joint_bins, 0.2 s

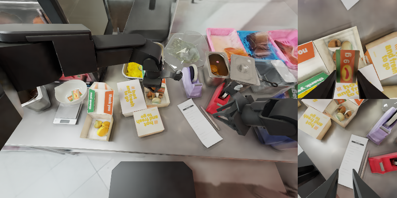R joints -26 69 66 -131 -54 -16 41, 395 -205 188, 40 41 -82, 71 -70 0, 24. L joints 68 -14 -95 70 59 -39 -63, 545 0 121, -3 -9 -99, -98 20 1, 35. Torso joints 20. Base. Camera 220 27 595, 49 0 -87, 0 -100 0

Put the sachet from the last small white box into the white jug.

128 128 128 128 128 128 128 61 135 113 132 140 136 130 122 77 128 128 128 128
